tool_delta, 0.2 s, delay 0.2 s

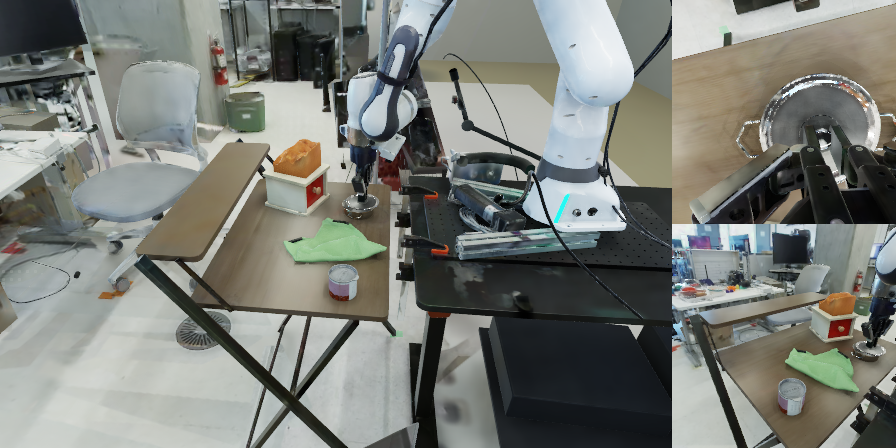R 77 618 1139, 2 100 -1, -32 0 -95, 17. Camera 675, 0 53 85, 100 0 0

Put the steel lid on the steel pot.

R494501508500499499483
